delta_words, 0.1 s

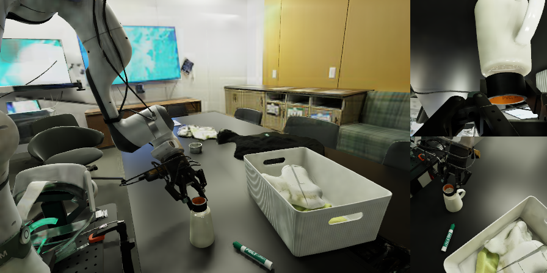R -43 379 526, 47 68 -56, 76 1 65, 47. Camera 508, -2 30 95, 100 6 0

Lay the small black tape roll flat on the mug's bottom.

R down 8 away 3 tipaway 2 tipleft 1 close 40
